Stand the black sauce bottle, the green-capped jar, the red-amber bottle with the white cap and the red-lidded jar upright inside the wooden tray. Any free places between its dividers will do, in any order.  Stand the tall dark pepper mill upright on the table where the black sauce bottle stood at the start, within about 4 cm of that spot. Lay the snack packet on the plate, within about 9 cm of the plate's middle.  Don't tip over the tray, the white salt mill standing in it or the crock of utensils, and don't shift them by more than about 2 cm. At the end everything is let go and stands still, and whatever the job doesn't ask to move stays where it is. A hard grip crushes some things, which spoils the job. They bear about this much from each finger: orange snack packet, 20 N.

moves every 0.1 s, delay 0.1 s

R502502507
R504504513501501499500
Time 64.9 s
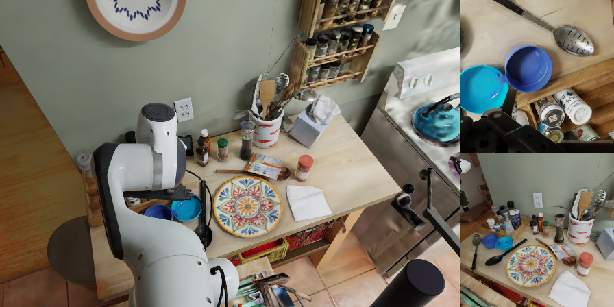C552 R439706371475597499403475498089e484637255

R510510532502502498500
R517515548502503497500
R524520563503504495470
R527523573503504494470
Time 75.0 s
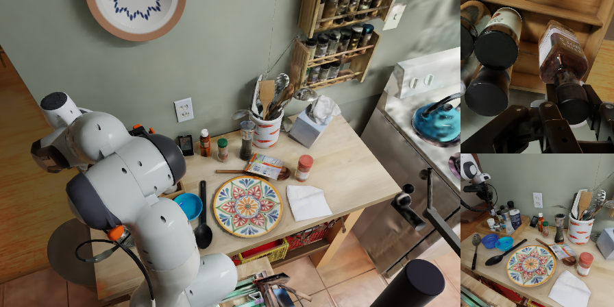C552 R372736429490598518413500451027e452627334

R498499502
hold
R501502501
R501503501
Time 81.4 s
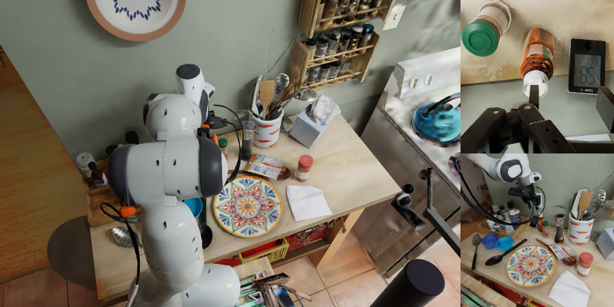C552 R472735463499597522401502485054e470626339

R509507516497499503500
R498507511497498503500
R495506509497497503500
R495504507498497503500
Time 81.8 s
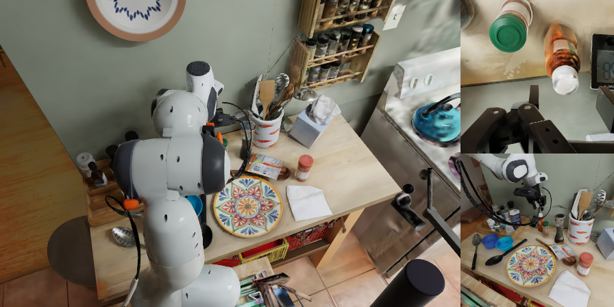C552 R476736466499598522401502486054e471628342

R494502507498497503500
R494502506498498503500
R494502506498498503500
R495502506498498503500
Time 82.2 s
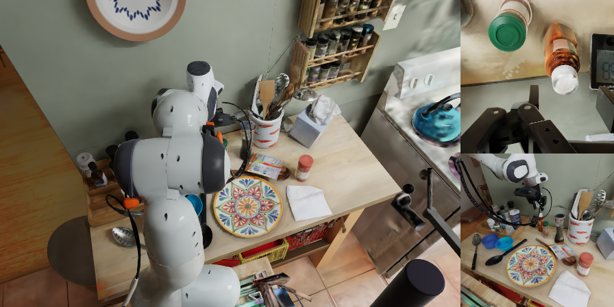C552 R475736466498598521401501485054e471628343

R497502505
R499502503
R501501501
hold
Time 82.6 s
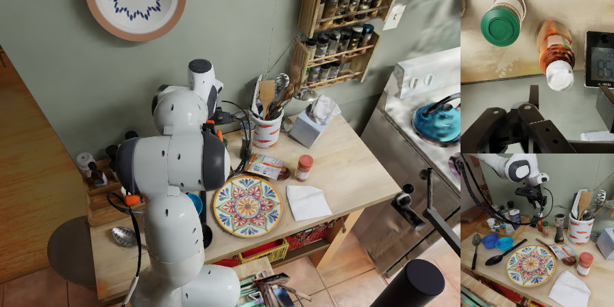C552 R474737468496598520401499483054e471629344

R501499499
R501499498
R500499498
R500499498
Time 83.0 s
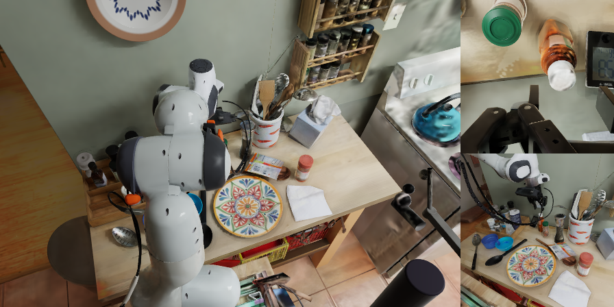C552 R474737468496598520401499483054e471630345

R500499498
R500499498
R500499498
R500499498
R499504499
R499510500
R498523503
R498535506
R498541509
R498541512
R499533512
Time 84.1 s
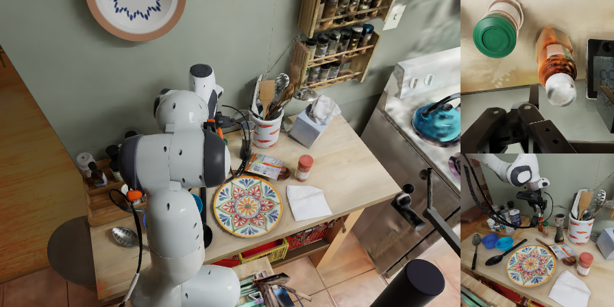C552 R474746467495598517401498483054e471632348

R499524512503500499500
R500513511503500499500
R500507510504500500500
R500503510504500500500
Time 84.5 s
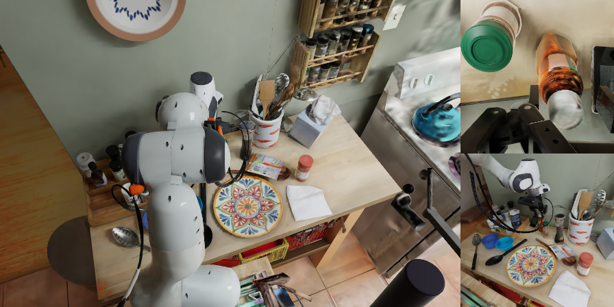C552 R474752468496598517401499483054e471634352

R500502510503500500500
R500503509503500499461
R500503509503500499461
R500504508503500499465
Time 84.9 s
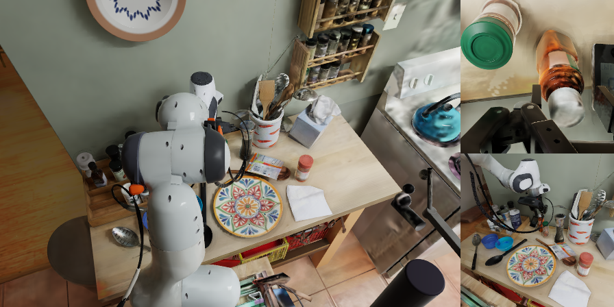C552 R474751469496598519401499484041e471634352

R500504505502500499474
R500503503501500500483
R499503501500500500486
R499503501500500500486
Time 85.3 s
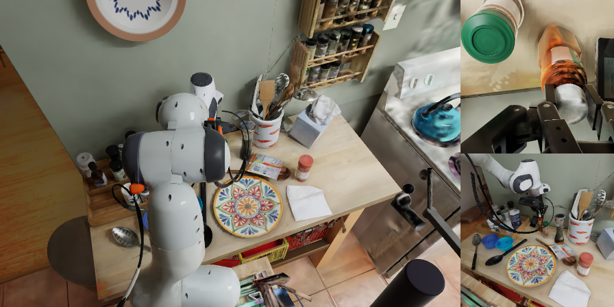C552 R474752471496598521401499484030e471634352

R499503501500500500486
R499503501
R500503501
R500503500
R500503500
R500503500
R500503499
R500503499
R500503499
R500503499
R500496499
R500488499
R499471497
R498454494499499500490
R494434484499498500490
R491418470498497500490
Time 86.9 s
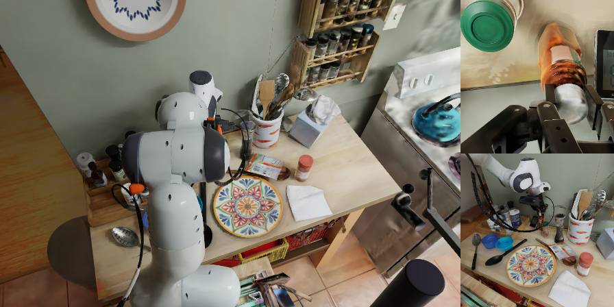C552 R472747472495598522401499483030e470633350

R486411458498496499490
R483410448498495499490
R479415441498495498490
R477422436498495498490
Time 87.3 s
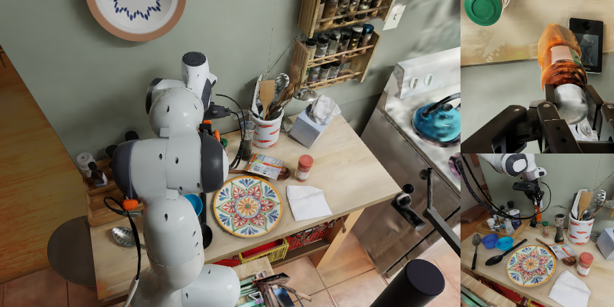C552 R466724466493597522402498478030e470626338

R473429433498495497490
R470434433498495497490
R464441433498496497490
R460446434498497497490
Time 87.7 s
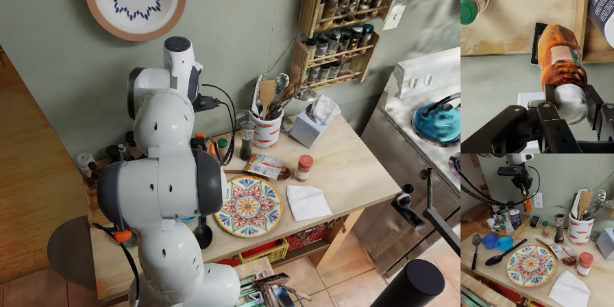C552 R454706454491597521404497471030e469621323

R454457435498497497490
R451465437498497496490
R447478440499497496490
R446487444499497496490
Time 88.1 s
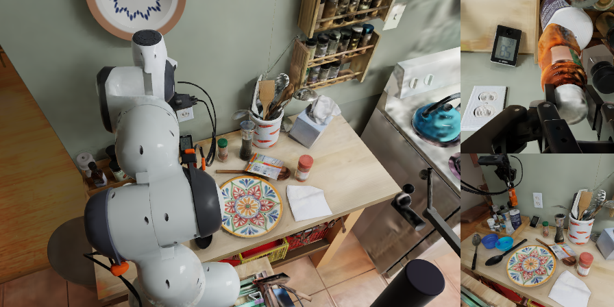C552 R435696441489597520407496464030e468619312

R446498448499497496490
R447506452499498496490
R448514456500498496490
R448519461501498496490
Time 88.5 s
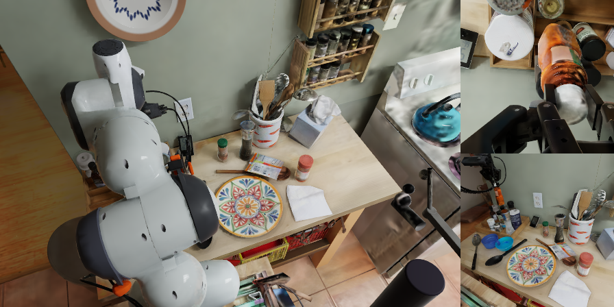C552 R413699429488598517409496458030e466619307

R449524467502498497490
R450529471502499497490
R451534475502499497490
R452538478502499497490
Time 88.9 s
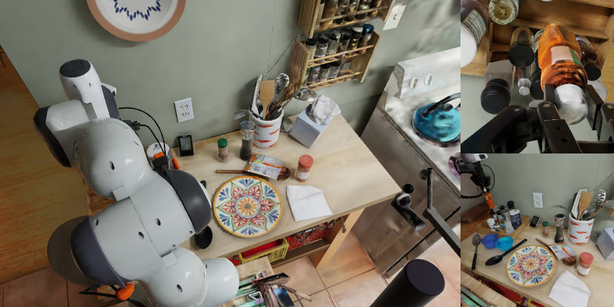C552 R393708419487598516411496454030e463620310

R454542480502499497490
R455545482503499497490
R461547485503499497490
R467549487503500497490
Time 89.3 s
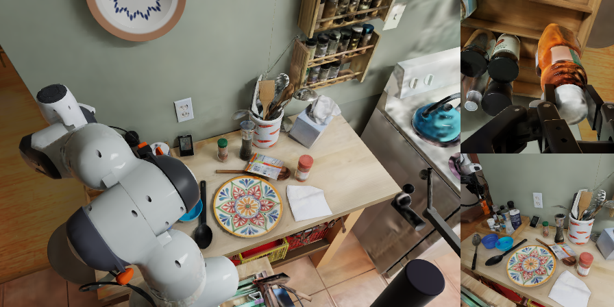C552 R376723413487598516413496450030e458621317

R482540492502501497490
R494530497502501498490
R503513501503502498490
R508501503503502498490
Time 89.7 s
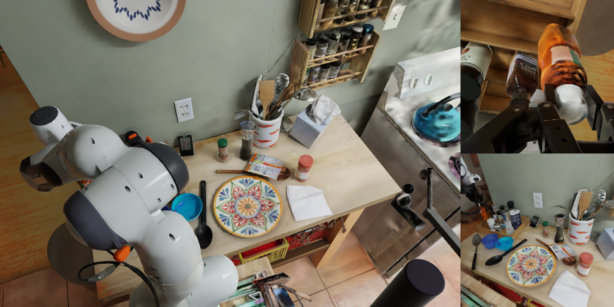C552 R369737411487598514414496449030e454623325

R510493502504502497490
R511489501504502497490
R511489501504502497490
R510489501504502498490
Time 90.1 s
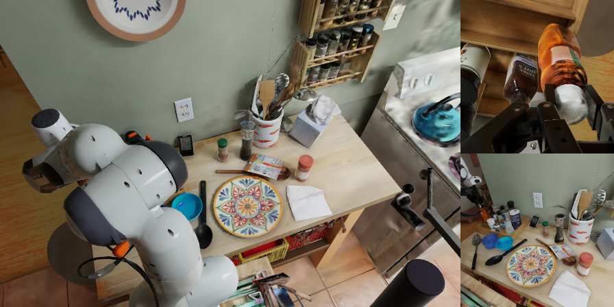C552 R369738411487598515414497449030e454624326

R510489500503502498490
R509491499502502498490
R509495498
R508499498
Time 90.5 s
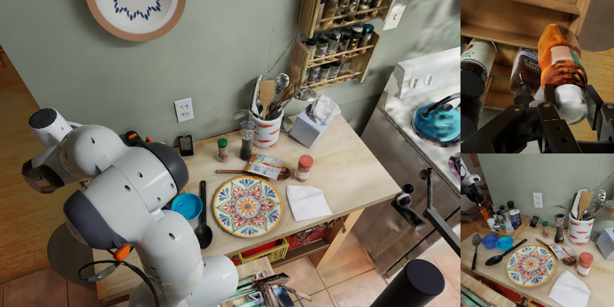C552 R370735412488598518413499451030e455623325

R506501498
R504502499
hold
hold
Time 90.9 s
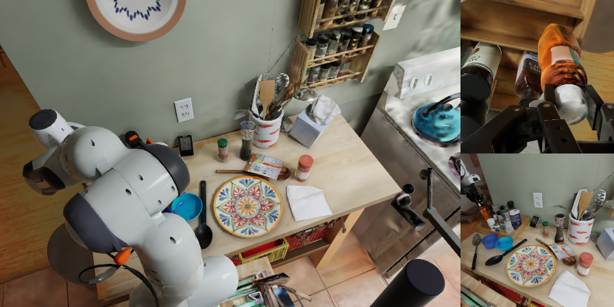C552 R372735411490598518413500451030e455623323

hold
R498500501
R498500501
R497499501
R497499501
R497499501
R497500501
R498500501
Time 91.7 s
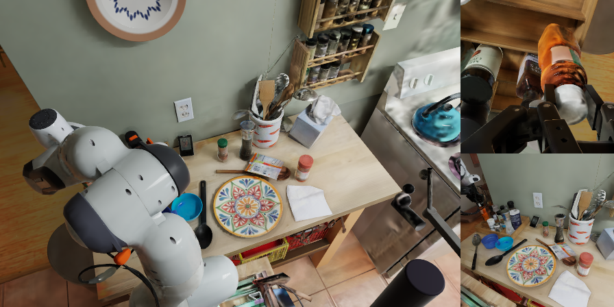C552 R372735411490598518413500451030e455623323

R498501501
R498501500
R498501500
R498502500
R499505500
R500508499
R500512499
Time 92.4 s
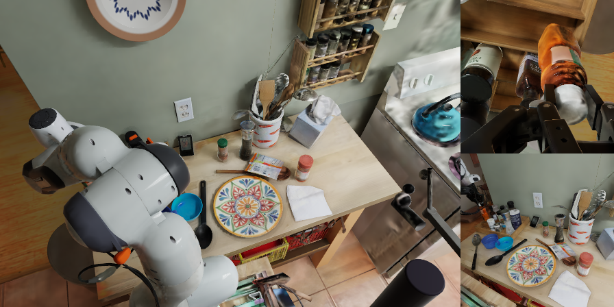C552 R372736411490598517413500451030e455623324

R500515500
R500523500
R499531501
R498531501502500502490
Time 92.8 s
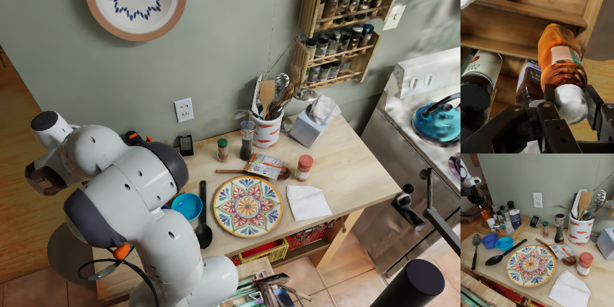C552 R373740411492598516413501450030e454624327

R498530501502501503490
R499522501502501503490
R499514500502501503490
R499507500502501503490
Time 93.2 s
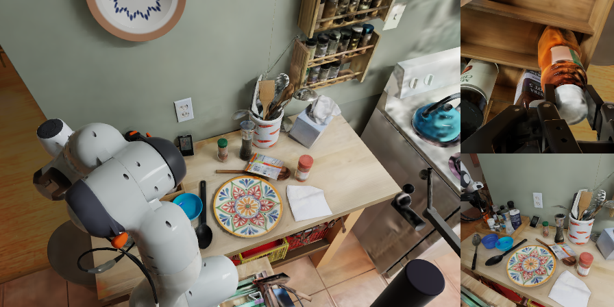C552 R372748411492598515413500450030e453626331

R499504499503501503490
R500502499503501502525
R500502499503501502525
R500502499502501502524
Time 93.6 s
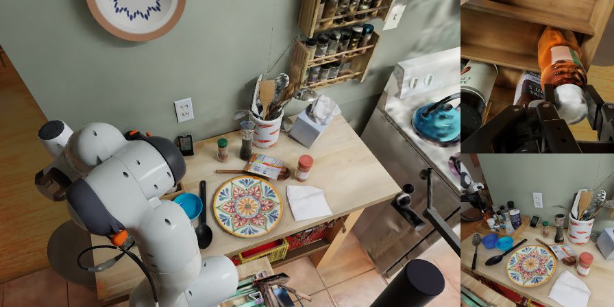C552 R372749412491598516413500450039e452626332

R500502498502501502515
R501503497502501502506
R502502497
R503501497
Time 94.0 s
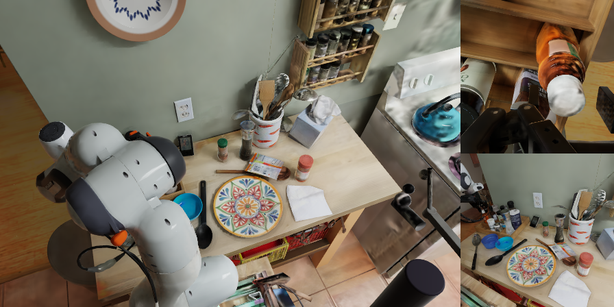C552 R372749412489598517413499451055e452626332

R503499499
R502497500
R501497500
R500498500
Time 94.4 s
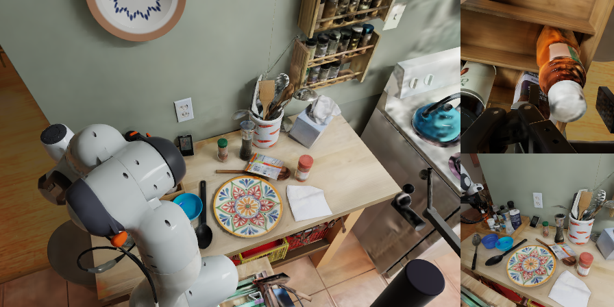C552 R372749411489598518413499451054e452626331

hold
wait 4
R501493499
R502485497
R505475497
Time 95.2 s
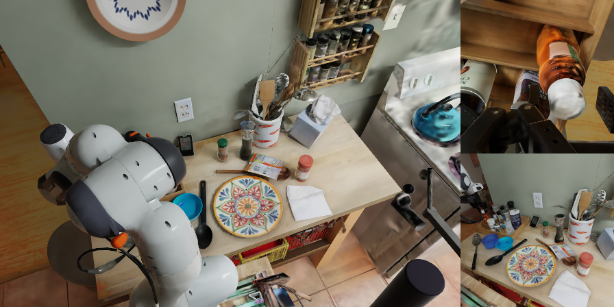C552 R372748411489598519413500451054e453625330

R508468495
R520470504498502499500
R531475514498503499500
R547482528498505499514
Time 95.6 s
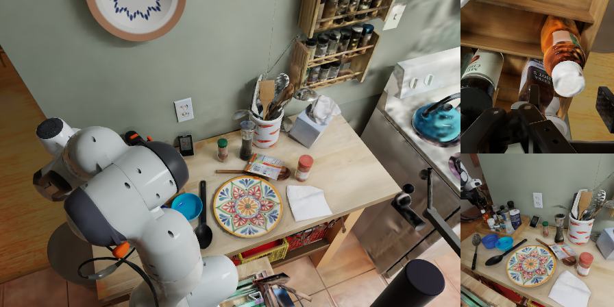C552 R375740413490597521412501453054e455623326

R559487537498507500514
R566490540498509500511
R569492539498511500500
R569494536498512500500
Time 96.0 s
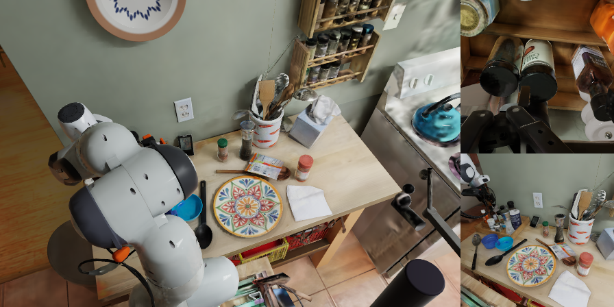C552 R394736427492597523407502463068e459622324

R568495533498513501500
R568498530498515501500
R569499528499516501500
R570501526499518501500
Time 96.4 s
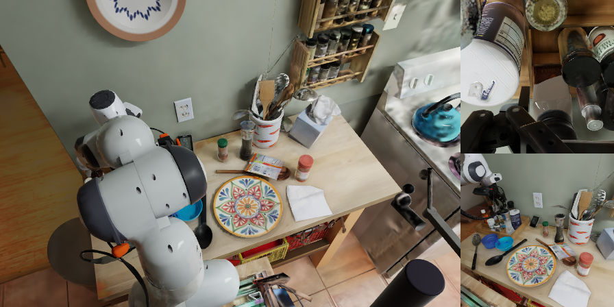C552 R415735438497597525402502478068e462622325

R571503525500519501500
R572505524501521502500
R573506524502522501500
R573508524502523501500
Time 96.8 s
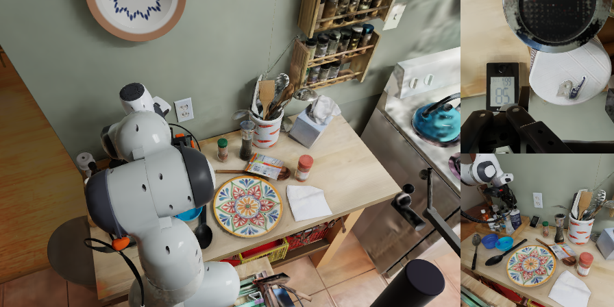C552 R438736445501597525400501499068e465622326

R573510524503524501500
R573513524503524501500
R574515524503524500500
R575515524503524500500
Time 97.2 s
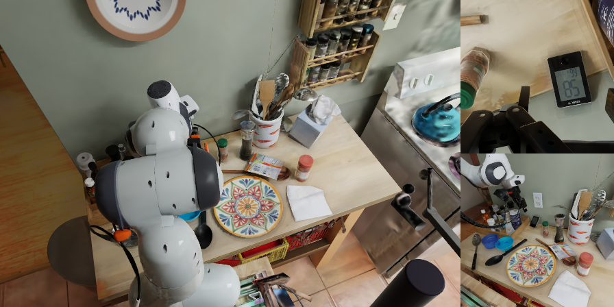C552 R462737450508596527403501525068e468623328

R575514525503523500500
R568513525502520501500
R562512525502517501500
R542513523501511501500
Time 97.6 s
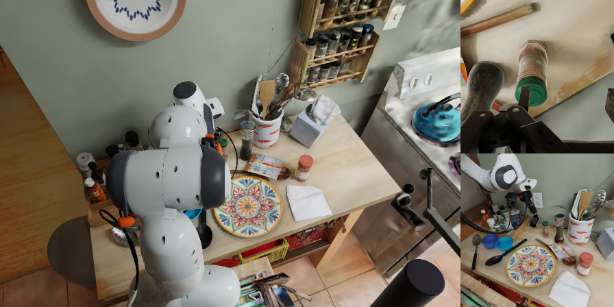C552 R483740453514595527411500545068e471624332

R525514520501507500500
R510512517501503500500
R503509514
R502505512
